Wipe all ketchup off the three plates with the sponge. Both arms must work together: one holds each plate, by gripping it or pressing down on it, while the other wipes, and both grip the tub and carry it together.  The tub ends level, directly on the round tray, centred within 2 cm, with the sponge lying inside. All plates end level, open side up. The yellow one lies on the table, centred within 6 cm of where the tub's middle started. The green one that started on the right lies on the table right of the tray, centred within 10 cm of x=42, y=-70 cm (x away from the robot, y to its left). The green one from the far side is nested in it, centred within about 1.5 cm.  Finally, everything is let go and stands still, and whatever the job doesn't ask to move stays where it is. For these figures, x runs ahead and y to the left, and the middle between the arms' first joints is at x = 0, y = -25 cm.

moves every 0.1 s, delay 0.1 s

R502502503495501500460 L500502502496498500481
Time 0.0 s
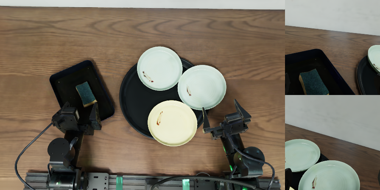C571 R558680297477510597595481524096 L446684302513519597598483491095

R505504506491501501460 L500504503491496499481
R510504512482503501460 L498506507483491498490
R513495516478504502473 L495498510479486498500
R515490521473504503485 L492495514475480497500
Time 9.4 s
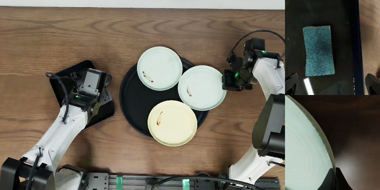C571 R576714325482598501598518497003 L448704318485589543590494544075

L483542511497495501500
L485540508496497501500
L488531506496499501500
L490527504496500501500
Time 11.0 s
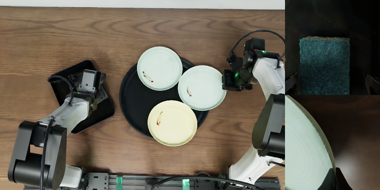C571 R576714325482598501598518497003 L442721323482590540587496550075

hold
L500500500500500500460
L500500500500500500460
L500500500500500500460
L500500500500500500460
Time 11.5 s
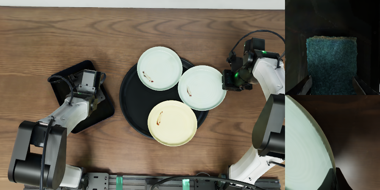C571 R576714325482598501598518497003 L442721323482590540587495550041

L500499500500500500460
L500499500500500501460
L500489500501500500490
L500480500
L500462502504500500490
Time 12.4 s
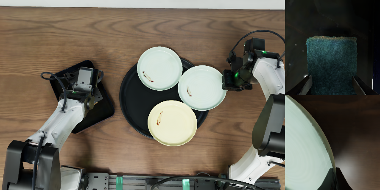C571 R576714325482598501598518497003 L441709320481590539587496550041

L525440515512508498490
L547457515510515497490
L566469514509521496490
L579478513508525495490
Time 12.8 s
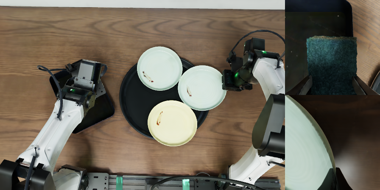C571 R576714325482598501598518497003 L450696323487587547591491541041

L585481515507527494490
L587485516506528494490
L588487514506528494490
L590486512506529494490
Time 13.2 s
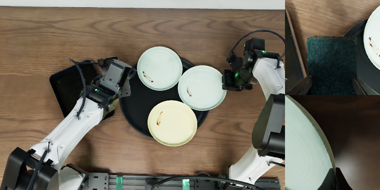C571 R576714325482598501598518497003 L476695327506585553598485512041

L591486511505530495490
L592485511505530495490
L592485510506531494490
L593485509506531494490
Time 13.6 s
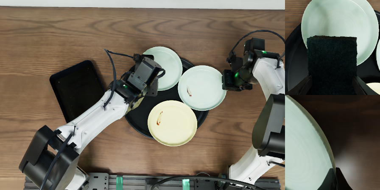C571 R576714325482598501598518497003 L505695330525583550597482481041

L593485508505531494490
L586486506505529494490
L578487504505527494490
L558499502504521495490
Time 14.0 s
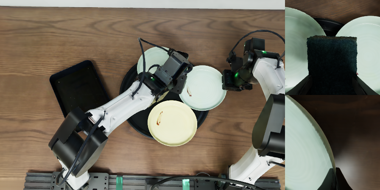C571 R576714325482598501598518497003 L531695334542580543586479454041

L542510501504515496490
L526517498502510497490
L517518497501506498490
L512510495501504498490
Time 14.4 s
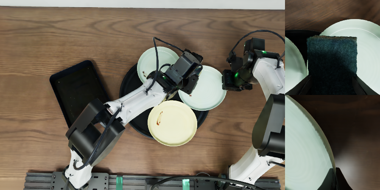C571 R576714325482598501598518497003 L542701335550577539579478443041

L508506493500503499490
L507503493499503500490
L507501493499503500490
L508500494499503499490
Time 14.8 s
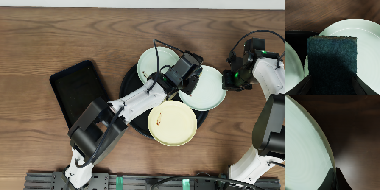C571 R576714325482598501598518497003 L543702336551577539578478442041

L508500494
L507500495
L505499497
L503498499
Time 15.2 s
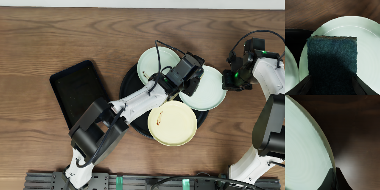C571 R576714325482598501598518497003 L544703334552577537577477440041

L501497501
L501497501
L501497501
L501497501
L501497501
L501497501
L501497501
L501497501
L501498501
L502508502
L504517503501499500490
L505530504
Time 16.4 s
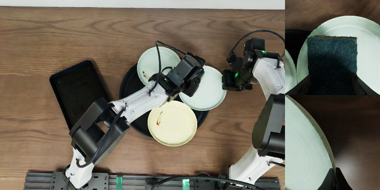C571 R576714325482598501598518497003 L545703334553576537576477440041

L504541502499498502490
L501540500498498503490
L498536498498498503490
L496524497498494502490
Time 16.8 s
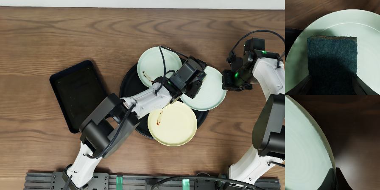C571 R576714325482598501598518497003 L549713335554576537575476439041

L494517496497489502490
L492515492494479501490
L490515490491471500490
L488516490490469500490
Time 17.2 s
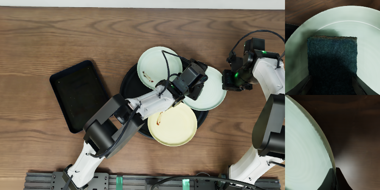C571 R577714325483599501598517497003 L550715334551576541581475446041

L488513493491469500490
L490511498494483500490
L493510501498495500490
L494510507503512502490
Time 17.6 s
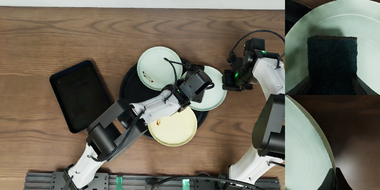C571 R577714325483599501599517497003 L548716332541579546590473466041

L496510509506525503490
L494514509508536506490
L492518508509541508490
L495518503509541508490
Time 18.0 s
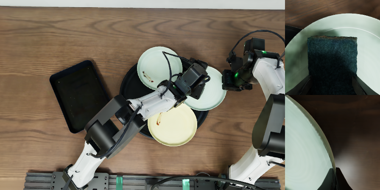C571 R576714325482598501598518497003 L551714336552574542579475445041

L499515501508539507490
L500512500506527504490
L497511500503515503490
L493512496498497502490
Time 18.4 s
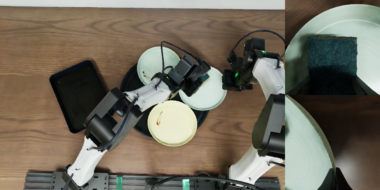C571 R577714325483599502599517496003 L552715337561574528557484419041

L491513495494483500490
L488514493490469499490
L485515487487460499490
L484515482484456499490
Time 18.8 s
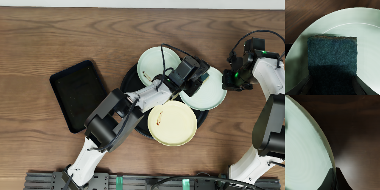C571 R577714325483599501599517496003 L552715338558574535567482428041

L484516480483455498490
L485515481485462498490
R499500502 L488513484488469498490
R499500502 L499508486491480498490
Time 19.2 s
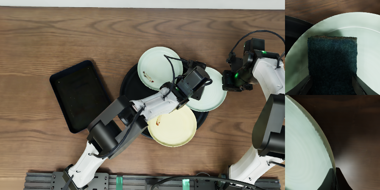C571 R577714324483599500599517498003 L549716335543577548588475460041

R499500502 L510504488493487499490
R499500502 L518501489495493499490
L523499493497495499490
L512489496499496497490
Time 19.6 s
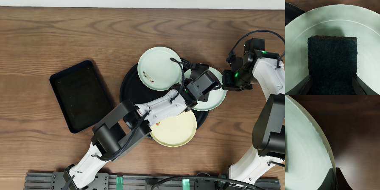C571 R576714325483598502598517498003 L553714331538579547592473471041

L502479499501496496490
R502500499 L493464500504496494490
R503500499 L491446501506496491490
R503500499 L483435501507498491490
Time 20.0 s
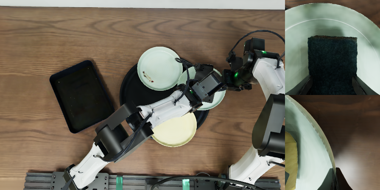C571 R576713325481598502598519497003 L556711330540579547591470472041

R504501499 L477433502507500492490
R504500499 L458454504504508501490
R504500499 L438476508502514510490
R504500499 L418494511500521519490
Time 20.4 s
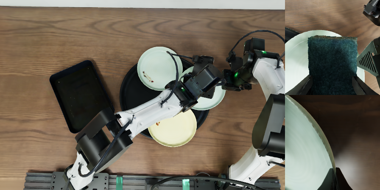C571 R576713325481598502598519497003 L550693330547573549588466466041

R503500499 L412499510500527524490
R502500499 L418497506500531523490
R502500500 L426493504501533521490
L445493500502528516490
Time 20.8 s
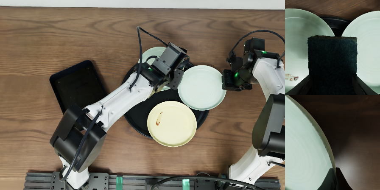C571 R576714325482598502598518497003 L522694336536586537585486450041

L460493500503523511490
L480491498503516505490
L489489497503510502490
L494488498503505500490
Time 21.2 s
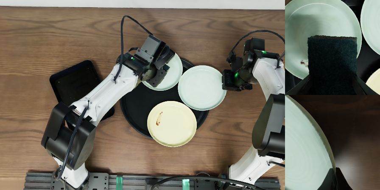C571 R576714325483598502598517497003 L512695337531591529574496433041

L494487498503502499490
L494487499
L494488498
L494491498
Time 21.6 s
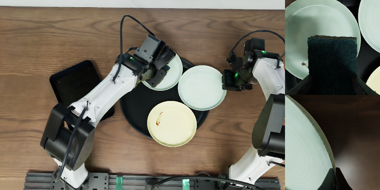C571 R576714325483598502598517497003 L512693337532590530571498430041

L495498498
L496505497
L497507497
L498505498
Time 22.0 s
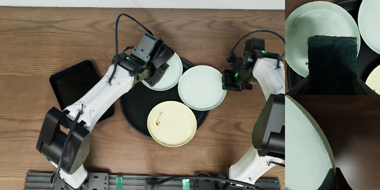C571 R576714325483598502598517497003 L511691337533589531572498430041

L500503500
L500502500
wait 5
R501491500501500500498
R503482501502500500498
R505469502505500499498
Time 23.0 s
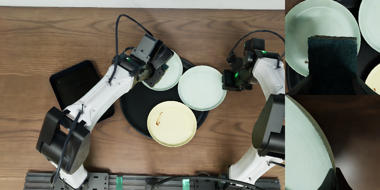C571 R576713324482598500598518497003 L510692336533589531572498430041

R507458505508500499498
R513450506510501499498
R518448507511503499498
R530462505509510502498
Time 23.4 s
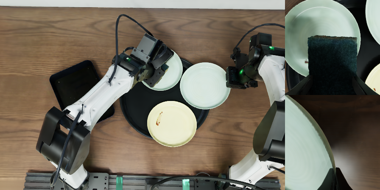C571 R578703324483599503598517497003 L510692336533589531572498430040

R539477502507516504498
R554493499505525508498
R563502497503531511498
R569508498502536514498
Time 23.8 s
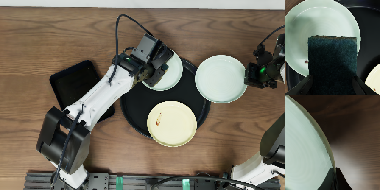C571 R593698324482598512596521480003 L510692336533589531572498430040

R570515500502538516498
R567517501502538516498
R566515502502537515498
R554516504503531513498
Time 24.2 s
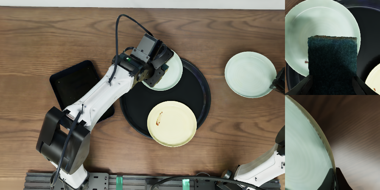C571 R618703322476595520577531444003 L510692336533589531572498430040

R542520503503526511498
R522530503502517509498
R510537505502510507498
R501537503501505505498
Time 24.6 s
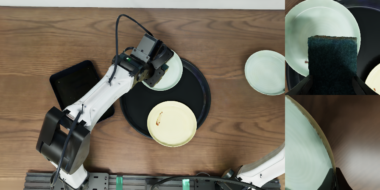C571 R632710323476593529559538428003 L510692336533589531572498430040

R495537497499503506498
R493533494498503506498
R494528495499503505498
R494519495499502505498
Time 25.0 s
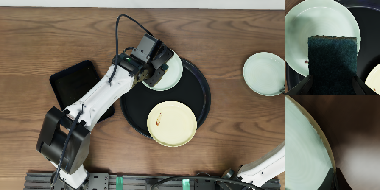C571 R633719325476592530557539428003 L510692336533589531572498430040

R494513494499502505498
R494510495499502505498
R494510495499502505498
R494510495499502505498
R494510495499502504498
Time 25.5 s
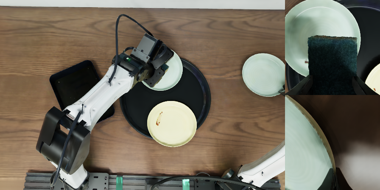C571 R633720324475592530557539428003 L510692336533589531572498430040

R495509495499502504498
R498506497
R500502499
hold
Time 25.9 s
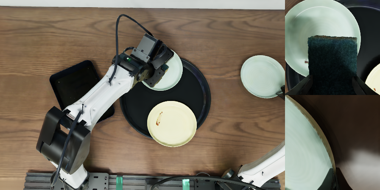C571 R631723323472591530554540426003 L510692336533589530572497430040

hold
hold
R500499500500500499527
R500499500500500499527
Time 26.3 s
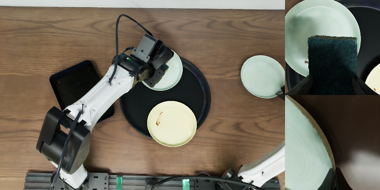C571 R631723323472591530554541426008 L510692336533589530572497430040

R501489500501500498517
R502479500502500497500
R503465501504500495500
R504450503507500493500
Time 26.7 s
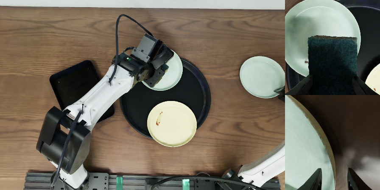C571 R631723323472591530553541426029 L510692336533589530572497430040

R503439505509499490500
R501436506509498490500
R485448507507493492500
R472460512506488493500
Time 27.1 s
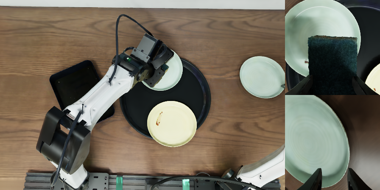C571 R631709323477591536556542429029 L510692336533589530572497430040

R450472518505480494500
R429481521503473495500
R418487522503469496500
R417488521503469496500
